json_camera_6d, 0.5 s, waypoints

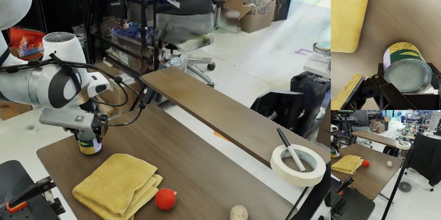R -230 86 927, 2 74 67, -98 -11 15, 64. Camera 638, 0 -83 -56
{"arm": {"position": [-0.230, 0.086, 0.927], "rotation": [-0.184, 0.666, -0.723, -0.983, -0.107, 0.152], "gripper": 0.064}}

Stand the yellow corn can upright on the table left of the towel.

{"arm": {"position": [-0.229, 0.092, 0.933], "rotation": [-0.183, 0.661, -0.728, -0.983, -0.105, 0.152], "gripper": 0.084}}
